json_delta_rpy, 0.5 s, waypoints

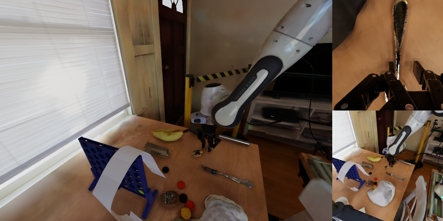R 532 -120 18, -2 2 -100, -89 46 3, 37. Camera 471 432 532, 41 -78 -47, -89 -44 -5

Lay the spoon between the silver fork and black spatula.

{"arm": {"position": {"x": 6.1, "y": -5.3, "z": -2.0}, "rotation": {"roll": -1.5, "pitch": -1.1, "yaw": 0.1}, "grip": 0.41}}
